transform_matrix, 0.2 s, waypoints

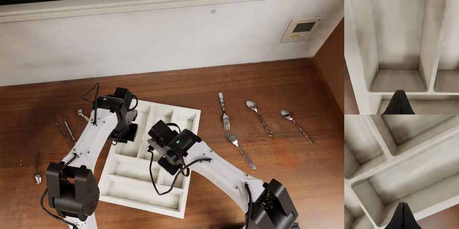R 271 -25 130, 12 11 -99, 72 -69 1, 0. L 375 140 108, -5 1 -100, -27 -96 0, 0. Camera 59 -16 917, 45 -3 -89, -10 -99 -2
right matrix: 0.685 0.719 0.118 0.271 0.711 -0.695 0.111 -0.025 0.162 0.008 -0.987 0.130; gripper: 0.000
left matrix: 0.961 -0.273 -0.047 0.375 -0.273 -0.962 0.014 0.140 -0.049 -0.001 -0.999 0.108; gripper: 0.000

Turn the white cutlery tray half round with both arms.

right matrix: 0.640 0.762 0.094 0.228 0.757 -0.647 0.092 -0.023 0.131 0.012 -0.991 0.123
left matrix: 0.969 -0.246 0.013 0.374 -0.246 -0.969 0.002 0.154 0.012 -0.005 -1.000 0.110
